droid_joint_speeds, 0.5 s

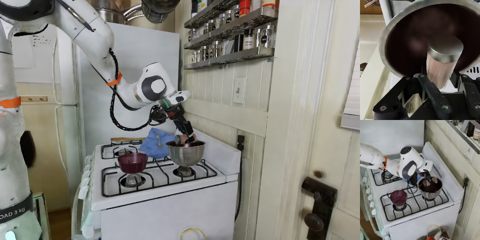R joints -6 0 -2 -134 -26 161 31, 611 -88 139, 44 -20 -87, 30 95 -6, 42. Camera 76 -655 358, 63 75 -18, 77 -64 3

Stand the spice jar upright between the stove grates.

[0.17, 0.03, 0.10, 0.46, 0.44, -1.28, -0.26, 0.98]
